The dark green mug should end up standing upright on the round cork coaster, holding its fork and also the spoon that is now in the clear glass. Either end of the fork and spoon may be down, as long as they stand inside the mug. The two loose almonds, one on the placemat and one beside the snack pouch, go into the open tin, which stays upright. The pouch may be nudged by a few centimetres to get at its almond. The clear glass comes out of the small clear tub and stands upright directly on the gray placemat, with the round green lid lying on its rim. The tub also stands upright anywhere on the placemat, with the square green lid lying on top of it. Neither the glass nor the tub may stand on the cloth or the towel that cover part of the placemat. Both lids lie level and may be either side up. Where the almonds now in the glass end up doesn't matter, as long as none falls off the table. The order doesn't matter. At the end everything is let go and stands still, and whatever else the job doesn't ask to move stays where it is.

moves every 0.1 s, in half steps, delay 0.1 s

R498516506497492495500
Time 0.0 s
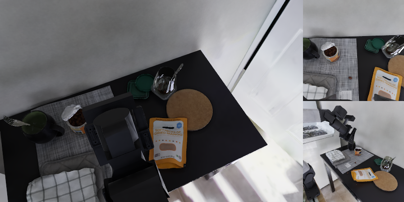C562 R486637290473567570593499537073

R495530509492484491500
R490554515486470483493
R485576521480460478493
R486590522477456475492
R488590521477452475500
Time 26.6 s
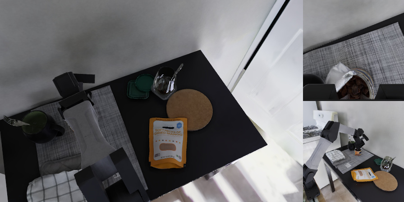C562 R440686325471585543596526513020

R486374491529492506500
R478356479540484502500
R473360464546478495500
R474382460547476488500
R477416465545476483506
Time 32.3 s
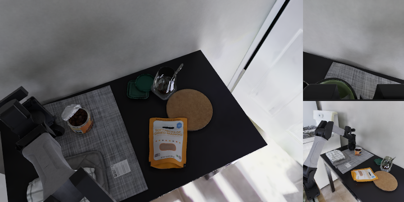C562 R413678325461556573579479558019

R498500499500500500495
R500502497500500500495
R500502497500500500495
R500502497500500500495
R500502497500500500495
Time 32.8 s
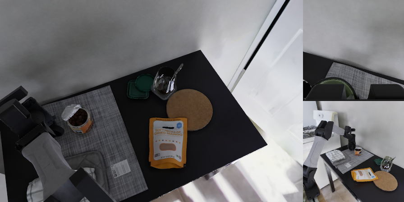C562 R413677325461556573579479558008

R500502497500500500495
R500502497500500500495
R501502498498500499509
hold
hold
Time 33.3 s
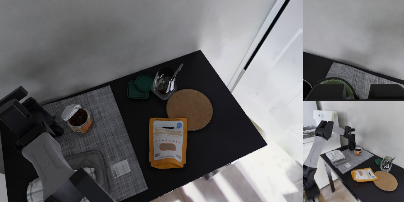C562 R413677325461556573579479558008

hold
R500482500503500503490
R497462500506500505493
R495426490506500508493
R493390481509500511493
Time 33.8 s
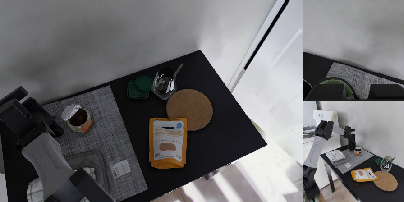C562 R413677325461556573579479558008

R497356469511502512493
R494358476514502514494
R489328475519502521494
R489332485520504522494
R491342495520504522494
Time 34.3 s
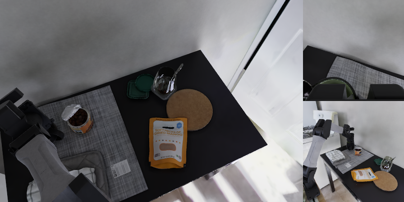C562 R414673319463561570577478560007

R490356505522506524494
R512348502520510522494
R512352502520510522494
R509352502519508524494
R524340499519512524494
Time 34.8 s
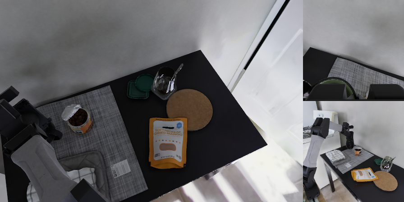C562 R415667319462559571577478559007

R524358499516510521494
R541352498516514521494
R555350497516516521494
R551364496514514520494
R562364500514516520494
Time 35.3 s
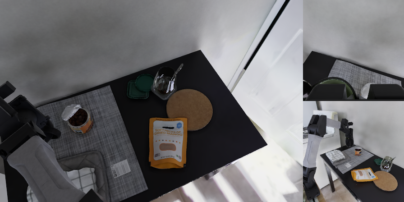C562 R418659316463558572579479558007

R574368500514518517494
R588372496513520516494
R592368499513522519494
R595370502513522519494
R597378500513522519494
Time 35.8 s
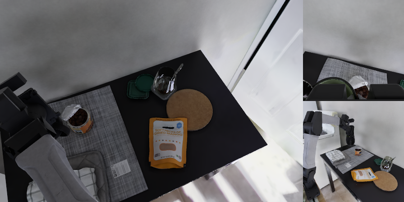C562 R432648316468559574583480552007

R598390502513524519494
R599402500511524517494
R600412503510524516494
R601418504511524515494
R600424506513524516494
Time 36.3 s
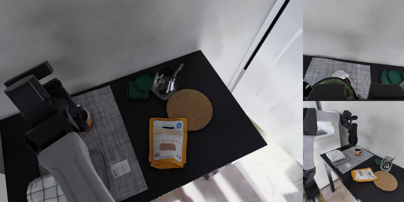C562 R450642319477559577589481541007

R598428505511522515494
R595430505511522515494
R593430505511520515494
R592432502513520516494
R591434501511520515494
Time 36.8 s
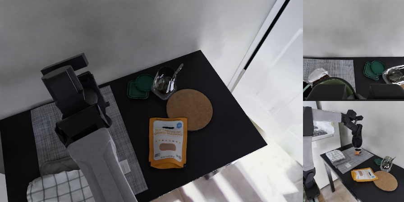C562 R469641322488560579594482528007

R591434501511520515494
R588434501511520515494
R588436501512520513494
R587436500512518513494
R587438500514518512494
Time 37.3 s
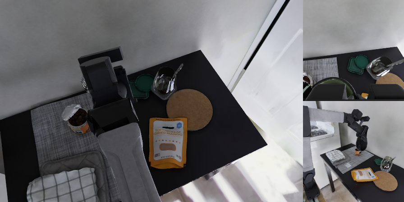C562 R488640326498562578597484516007

R587438500514518512494
R587438500512518510494
R585436499514518509494
R584432503516518509494
R583426507518516507494
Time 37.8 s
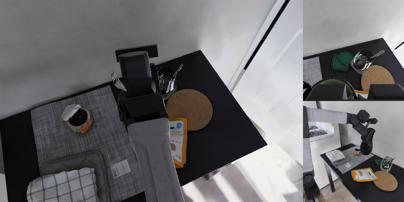C562 R506642328507565575599486503007

R583428510518516507494
R582428514516516506494
R579432525519514506494
R576444531517514504494
R574470534516514503494
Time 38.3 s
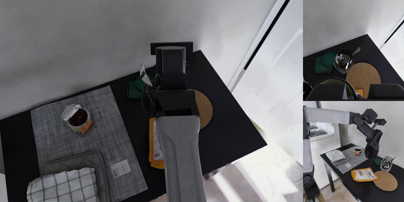C562 R524640329516566574599488490007

R571484537513512503494
R566492537513512503494
R563496537513510500494
R554500541516508500494
R551506538513508500494
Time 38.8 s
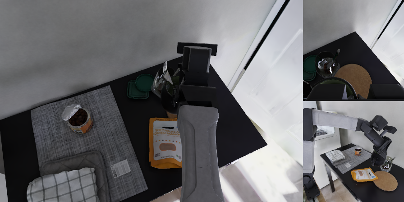C562 R538649335522566572597488481007

R548518536512508502494
R547528532509508502494
R532510521509504502494
R528510516507504501494
R527506518507504501494
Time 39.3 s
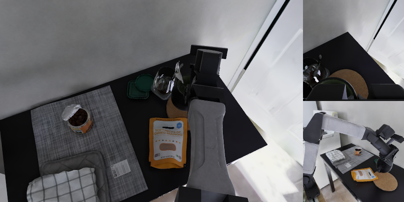C562 R546658340525566571596489476007

R529510519507504501494
R524506512507504501494
R522494514508504499494
R518486513510504501494
R518486513510504501494
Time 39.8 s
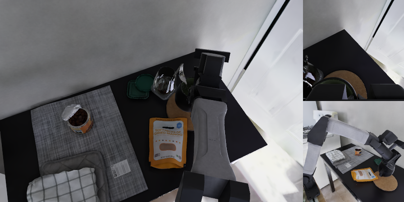C562 R550664342526567570596489474007

R520486514510504501494
R518484513508504499494
R518482513510502501494
R518478516511502499494
R518474516511502499494
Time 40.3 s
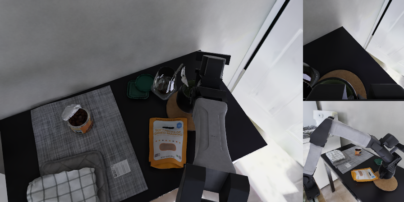C562 R552669343527568569596489473007

R514470514511502499494
R510464513511502499494
R508460515514502499494
R508456515514502499494
R510456513514502499494
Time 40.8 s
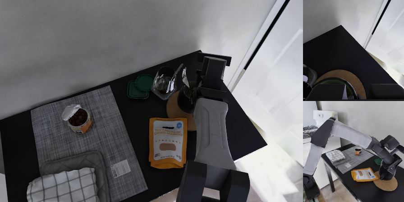C562 R552670344527568568596489473007

R508460509511502499494
R506462508511502499494
R504464508508500499494
R499466507508500499494
R499466507508500499494
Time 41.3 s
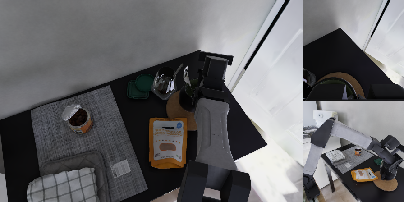C562 R553669344528566569595489472007

R499470504508500499494
R499470504506500500494
R500474503
R499482502
R498494499
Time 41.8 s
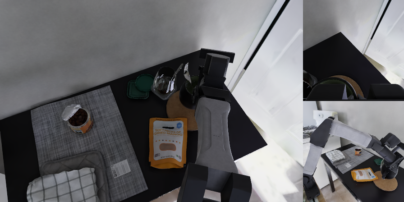C562 R554665345528564572595490472007

R500504497
R500508497
R498508499
R500508500
R500506500
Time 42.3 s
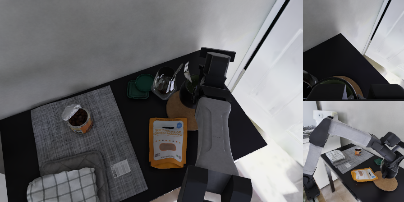C562 R554664345528564572595490472007

R500506500
R500506500
R500506500
R500506500
R500522500
R500538500
R500540500
R498560490493500502494
R496578483489500504494
R496584481487500502494
R495588478485500503494
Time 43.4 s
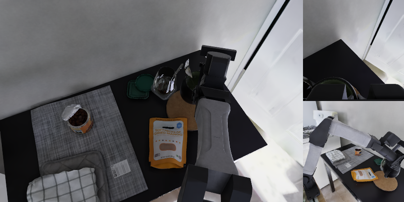C562 R554664348529559576595490471007

R497586479485500503494
R497586482485500503494
R497588482485500503494
R496594481485500503494
R495596478483500504494
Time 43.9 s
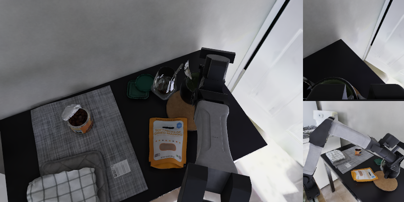C562 R554665348529557577595491471007

R497594476481500504494
R495588478481500504494
R497584479482500503494
R497582479482500503494
R497582479482500503494
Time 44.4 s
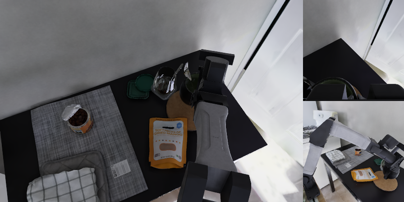C562 R554667348529558576595491471007

R497574479485500503522
R497550485490500502522
R500516494497500500519
R499514492
R501514490493500499500
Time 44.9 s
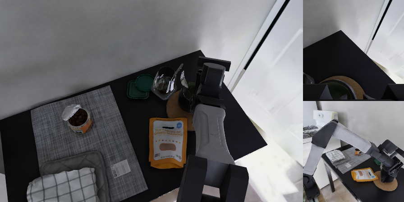C562 R553674347528562574595491472030

R501514490494500500500
R501512493
R501510496
R501508496
R501508496
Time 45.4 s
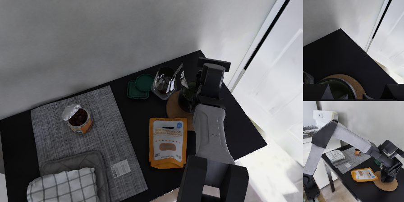C562 R553675346528563573595491472029

R500508497
R501504498
hold
hold
R502486501501500498500
R500470503505500497500
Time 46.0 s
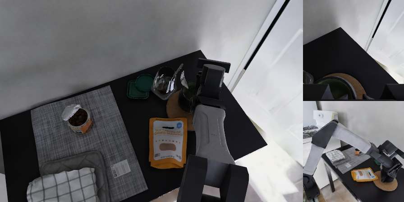C562 R553676345528564572595491472029

R492436506511500496500
R487402510518500494500
R471370515521494500500
R463338521524492502500
R469346531528492500500
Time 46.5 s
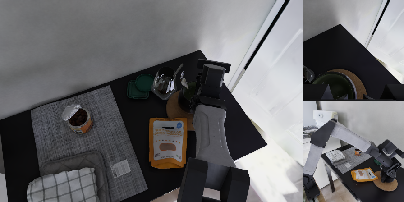C562 R553673342527567569596490472029

R461344543529486509500
R455354541524480518500
R448364543522474527500
R446378549522470529500
R440416546517466533500
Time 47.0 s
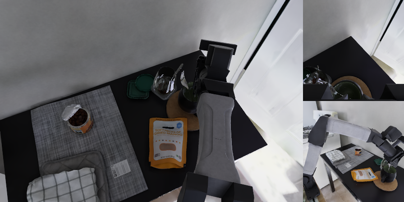C562 R546653348512564576598502482029

R444454544512464536500
R446490539505466538500
R449502533504468535500
R454494529507472529500
R461482525509478523500
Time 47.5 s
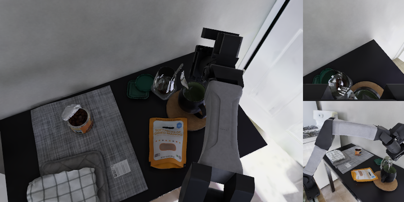C562 R538655353484564575597523500029

R468472523511482517500
R475472521510486513500
R480476520508488512500
R483480520508490512500
R484484518508490512500
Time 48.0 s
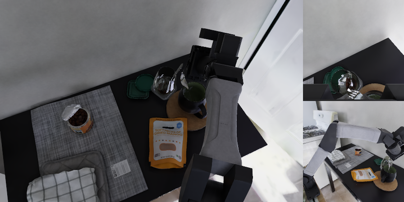C562 R533656355472562574594532509029

R486482517508492509500
R490476518508494506500
R491474516509496505500
R493476515507496504500
R494476513506498502500
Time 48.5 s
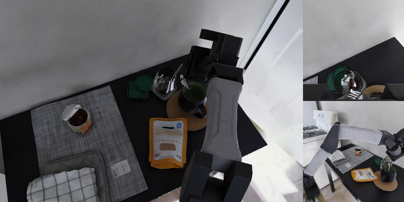C562 R532657355467560573593536512029

R497476513507498501500
R497476513507500501500
R497478510507500501500
R498482509
R498486506
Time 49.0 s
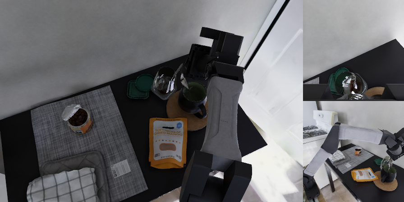C562 R532655357467559574592536513029

R497492503
R499496502
hold
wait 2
R491508508497506500500
R484518516493514499500
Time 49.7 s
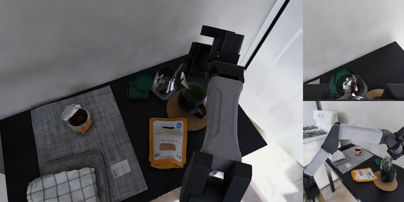C562 R532654357467557575592536513029

R486530525488524498500
R483538533487528497500
R484542531487528497500
R496534523490526497500
R506526521494520495500
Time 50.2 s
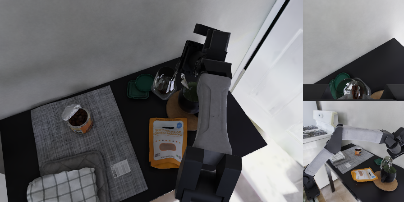C562 R528658361475561575593537501029

R509520521497516495500
R504518519498512496500
R499520517497508497500
R497520516497506497500
R496520515497504497500
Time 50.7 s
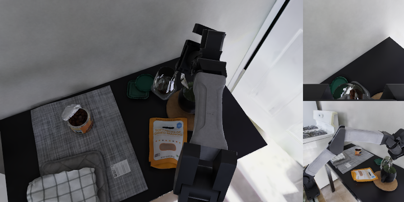C562 R529661365480562576593537494029

R497522513497504497500
R498518509495504496500
R498516506495504496500
R499512502497504495500
R499512502
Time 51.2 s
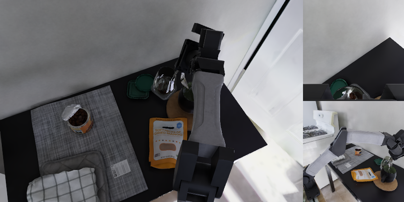C562 R528662367481562576593536494029

R497512500
R497512500
R498512499497502497495
R500510500498500499495
R501510498497500500495
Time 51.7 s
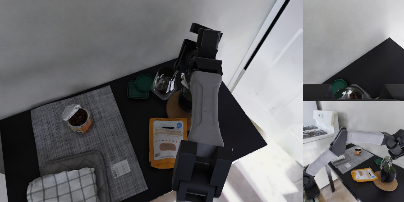C562 R528662367482563576593535493021

R501510498497500500495
R501508498497500500495
R501502498500500500495
R502496501502500501495
R500494500502500501495
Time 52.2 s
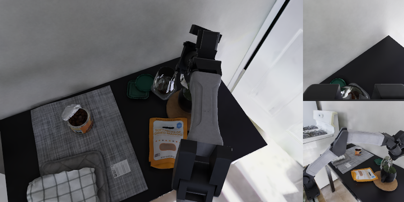C562 R528664367483564575593535492011

R500494500502500501495
R500494500502500501495
R501496498
R501496498
hold
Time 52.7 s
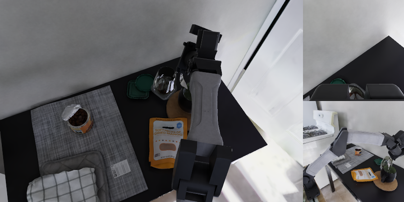C562 R528664367483564575593535492002

R501496498500500500509
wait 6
R497480495504500495490
R494462492508500491498
R492436488513502485498
R487408484518504479498
R483382483525502474498
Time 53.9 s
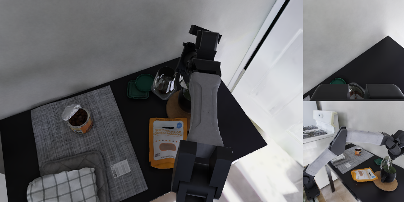C562 R527662365486564576594532491002

R483368483529502472498
R486370480527504471498
R490382478525506471498
R489396475523506470498
R488402474523506470498
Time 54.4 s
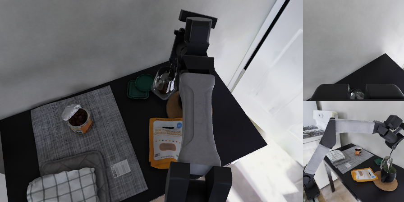C562 R523640363494552585598519495002

R486404470520506470498
R485400469523508470498
R488402458522506471498
R491410448519506471498
R512438434508502478498
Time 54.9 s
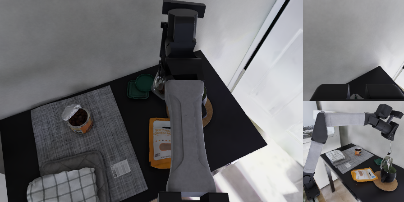C562 R518625357502542591600505495002

R531466426500500484498
R553494437488494490498
R564512452481488492498
R556510474487490494498
R543496492491486495498
